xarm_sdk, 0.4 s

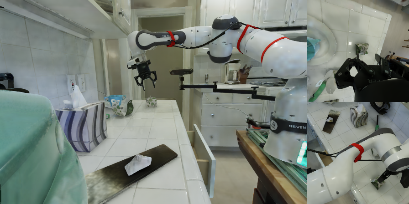R 561 -405 332, -26 -5 -96, -95 -16 26, 65. Camera 428 550 450, 11 -97 -21, -99 -11 -2
arm.set_servo_cartesian([561.0, -404.8, 332.2, 164.7, -0.4, -80.6])
arm.set_gripper_position(624)

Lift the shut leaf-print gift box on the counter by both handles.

arm.set_servo_cartesian([559.4, -406.5, 303.8, 166.2, 0.5, -80.0])
arm.set_gripper_position(341)
